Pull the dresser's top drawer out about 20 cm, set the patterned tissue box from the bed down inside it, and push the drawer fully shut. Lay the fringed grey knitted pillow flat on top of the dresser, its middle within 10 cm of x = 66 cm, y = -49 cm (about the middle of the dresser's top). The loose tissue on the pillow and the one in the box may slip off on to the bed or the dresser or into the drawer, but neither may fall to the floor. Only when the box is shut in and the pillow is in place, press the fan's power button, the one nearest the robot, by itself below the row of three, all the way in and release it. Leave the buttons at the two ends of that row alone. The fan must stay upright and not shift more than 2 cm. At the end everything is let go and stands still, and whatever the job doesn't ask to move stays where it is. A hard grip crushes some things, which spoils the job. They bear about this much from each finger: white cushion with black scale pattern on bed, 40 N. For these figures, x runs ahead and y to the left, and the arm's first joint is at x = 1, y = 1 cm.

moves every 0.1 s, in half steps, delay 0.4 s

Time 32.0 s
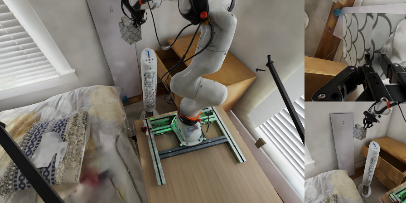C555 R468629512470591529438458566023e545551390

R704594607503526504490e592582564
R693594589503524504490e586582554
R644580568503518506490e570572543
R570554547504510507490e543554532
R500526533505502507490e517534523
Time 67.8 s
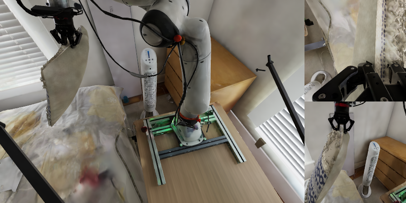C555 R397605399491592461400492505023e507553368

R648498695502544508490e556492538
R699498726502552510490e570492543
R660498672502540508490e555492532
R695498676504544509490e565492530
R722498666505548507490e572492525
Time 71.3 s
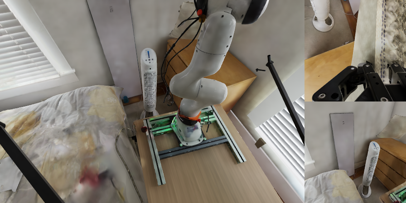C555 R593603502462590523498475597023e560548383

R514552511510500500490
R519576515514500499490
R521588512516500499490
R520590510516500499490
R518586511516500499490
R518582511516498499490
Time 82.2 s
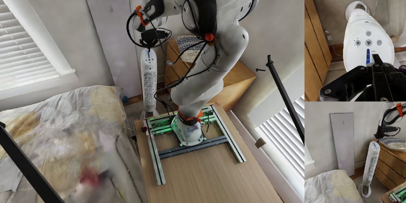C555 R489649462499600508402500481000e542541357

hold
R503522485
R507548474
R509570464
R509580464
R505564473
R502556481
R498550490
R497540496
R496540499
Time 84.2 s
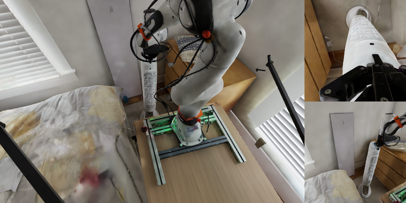C555 R491668455500600507402501480000e540542361

R496514503
R498514502
R498512500
R500512498
R502512498
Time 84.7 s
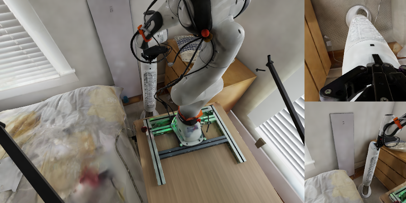C555 R491670455499600508402501481000e539542362

R502512498
R502512498
R502512498
R502512498
R502512498
R502512498
R502512498
R502512498
R502512498
R502512498
R502494498
R502474498
R502448491500498502527
R503422485500498502527
R506388468498498500540
R509360453496498501540
R506384456496498503540
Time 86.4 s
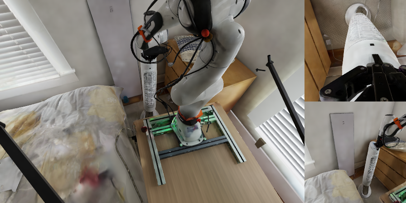C555 R491669456499600509402501481001e540542361

R499420462497498505540
R494460469495498505540
R493486475493498504540
R493496477493498504534
R492496479493498504526
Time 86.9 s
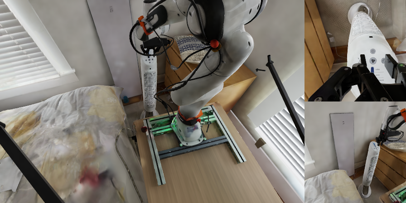C555 R493653453500599511402502482041e544541350

R493494483494496503517
R496492489496496503509
R499490494
R500492498
R502494502
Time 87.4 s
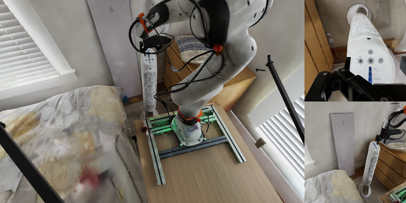C555 R492651451499600510402501482084e546541347

hold
hold
hold
hold
hold
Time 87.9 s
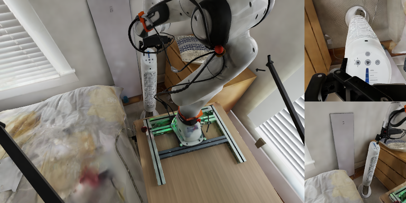C555 R492649450498600509402500480089e546541346

hold
hold
hold
hold
hold
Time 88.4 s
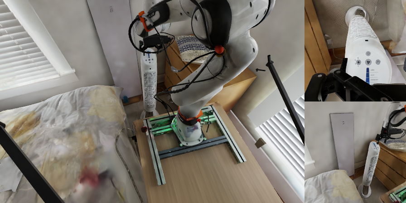C555 R492649450498600509402500480089e547541346

hold
hold
hold
hold
hold
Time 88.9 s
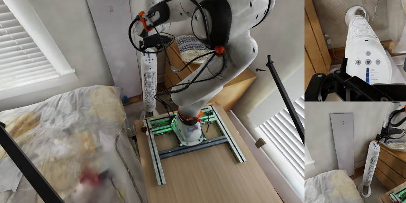C555 R492649450498600509402500480089e547541346

hold
hold
hold
hold
hold
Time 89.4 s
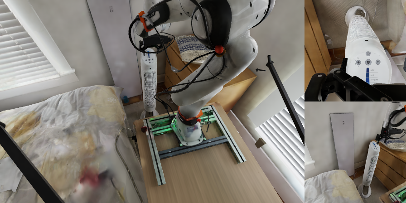C555 R492649450498600509402500480089e547541346

done
